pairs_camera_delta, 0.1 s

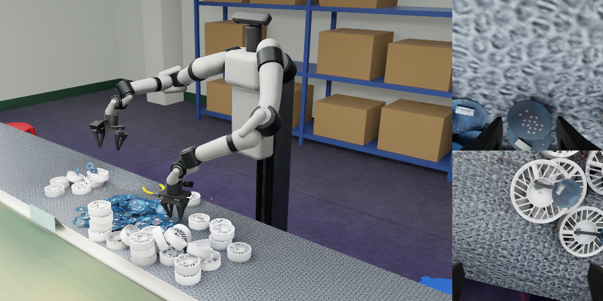R -490 -18 1991, -11 99 12, -91 -15 39, 89. L -181 234 1704, 0 94 34, 92 13 -37, 39. Base. Camera 824, 0 -94 -34

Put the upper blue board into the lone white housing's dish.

R: position x=+0 y=+0 z=+0 rotation rx=+0.0 ry=-0.1 rz=+0.0 | L: position x=+1 y=+6 z=+2 rotation rx=-0.1 ry=+0.0 rz=-0.1 grip=+1 | base forward=+0 left=+0 turn_left=+0.0
